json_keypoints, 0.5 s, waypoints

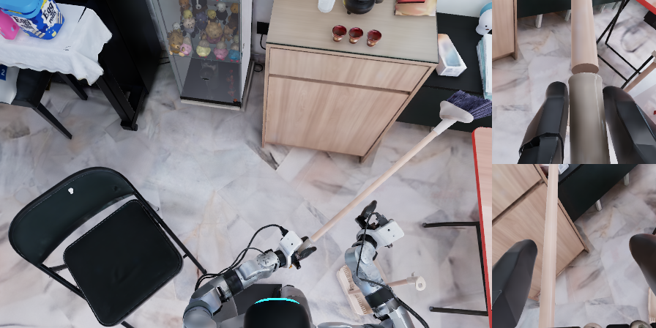R 309 -336 899, 71 -57 -41, -70 -65 -30, 68. L 247 -149 779, 39 -83 -41, -76 -54 36, 22. Camera 75 39 1869, 37 1 -93, 0 -100 -1
{"right": {"points": [223.5, -267.1, 947.6, 339.7, -307.1, 912.4, 278.2, -364.6, 885.4]}, "left": {"points": [200.4, -49.6, 828.4, 230.9, -160.0, 786.9, 262.7, -137.7, 771.9]}}

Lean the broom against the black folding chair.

{"right": {"points": [222.8, -267.9, 948.9, 339.4, -307.9, 914.3, 277.2, -365.9, 887.1]}, "left": {"points": [221.8, 70.8, 801.1, 264.1, 1.9, 711.9, 280.1, 13.8, 712.6]}}
